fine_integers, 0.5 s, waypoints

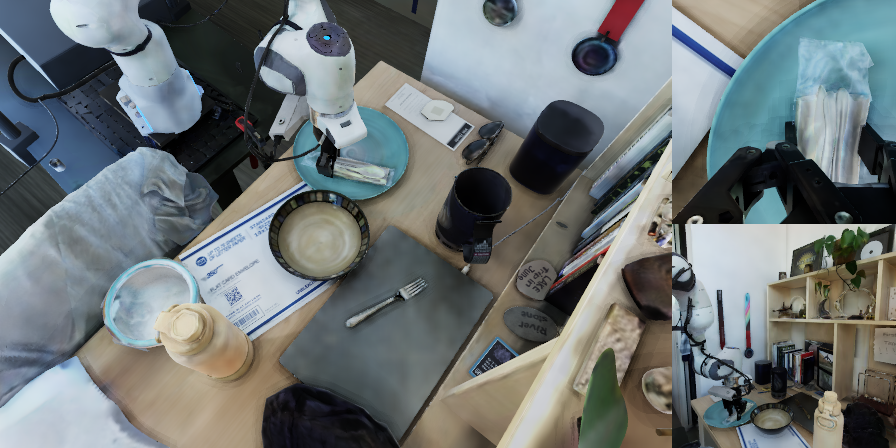R 395 138 15, 0 0 -100, -41 91 0, 48. Camera 773 -280 826, -30 34 -89, 76 65 -1
39500,13822,1471,6567,-30708,-23,4840

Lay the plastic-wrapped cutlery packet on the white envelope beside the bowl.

39433,13322,8969,6202,-30758,17,857
